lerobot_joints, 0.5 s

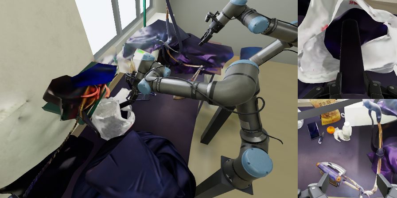R joints -73 -55 -111 -78 82 16, 380 -366 416, 48 -1 -88, -2 -100 0, 88. L joints -103 -124 -74 -63 118 -35, 727 130 184, 27 42 -86, 45 -85 -28, 43. Camera 408 674 887, 22 -63 -74, -94 -33 0
{"right_j1.pos": -72.9, "right_j2.pos": -55.0, "right_j3.pos": -110.8, "right_j4.pos": -77.9, "right_j5.pos": 82.3, "right_j6.pos": 16.2, "right_grip.pos": 100, "left_j1.pos": -102.6, "left_j2.pos": -123.7, "left_j3.pos": -74.0, "left_j4.pos": -63.3, "left_j5.pos": 118.0, "left_j6.pos": -35.3, "left_grip.pos": 49}

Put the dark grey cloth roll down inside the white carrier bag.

{"right_j1.pos": -72.9, "right_j2.pos": -55.0, "right_j3.pos": -110.8, "right_j4.pos": -77.9, "right_j5.pos": 82.3, "right_j6.pos": 16.2, "right_grip.pos": 100, "left_j1.pos": -96.2, "left_j2.pos": -123.5, "left_j3.pos": -82.0, "left_j4.pos": -46.4, "left_j5.pos": 112.2, "left_j6.pos": -24.3, "left_grip.pos": 3}
